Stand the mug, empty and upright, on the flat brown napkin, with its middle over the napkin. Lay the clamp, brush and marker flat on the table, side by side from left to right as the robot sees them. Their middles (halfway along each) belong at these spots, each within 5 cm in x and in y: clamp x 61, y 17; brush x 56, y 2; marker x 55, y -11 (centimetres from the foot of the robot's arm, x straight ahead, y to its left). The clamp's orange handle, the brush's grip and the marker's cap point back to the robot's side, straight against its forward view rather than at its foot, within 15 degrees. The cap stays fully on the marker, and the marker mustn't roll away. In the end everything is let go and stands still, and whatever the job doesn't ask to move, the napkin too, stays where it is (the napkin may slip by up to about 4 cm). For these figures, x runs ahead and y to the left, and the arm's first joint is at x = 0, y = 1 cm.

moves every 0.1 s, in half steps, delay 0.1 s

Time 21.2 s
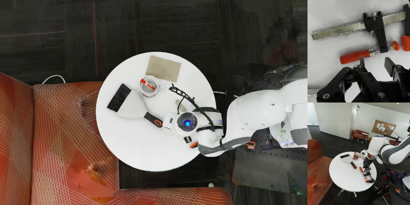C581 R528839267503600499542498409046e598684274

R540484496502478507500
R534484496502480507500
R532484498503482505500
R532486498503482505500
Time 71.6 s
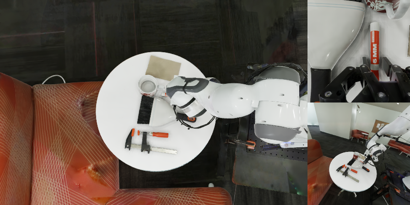C581 R522854310464593505514500599036e582700277

R500496500
R502496500
R500496498
R500496498
R500496498
R500496500
R502496500
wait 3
R504500499
R504500499
R504500499
hold
hold
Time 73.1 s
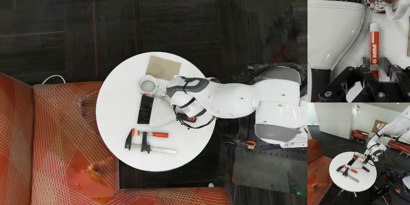C581 R522854310464593505514500599036e582699277

hold
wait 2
R507470498
R515440498
R511412497501494494510
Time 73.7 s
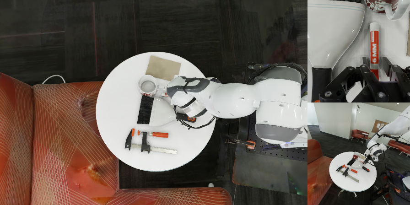C581 R523852310464593505514500599036e584698277

R503414497503494495510
R497418505503494495507
R490428506505496495500
R494446499503496495500e543458476
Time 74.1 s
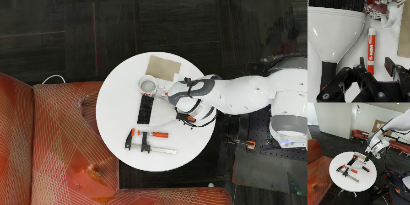C581 R523841310466594505509498600046e591691281

R479452493504494493500e530466438
R472454480505490489500
R448444476506484483500
R458454479504488484500
